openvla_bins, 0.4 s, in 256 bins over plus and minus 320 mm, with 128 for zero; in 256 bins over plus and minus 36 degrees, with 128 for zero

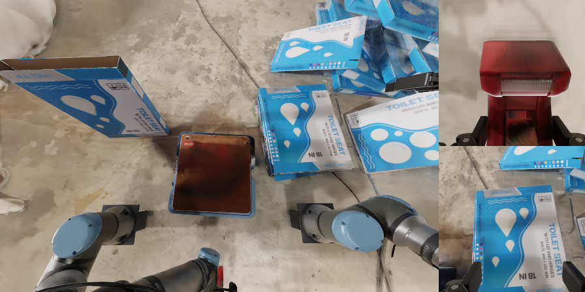R 497 -156 425, -1 -17 98, 100 1 1, 87. L -62 632 741, -27 30 91, -5 94 -32, 70. Camera 968, 0 -33 -94

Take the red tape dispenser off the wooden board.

128 128 128 128 128 128 255 128 128 129 128 128 128 85
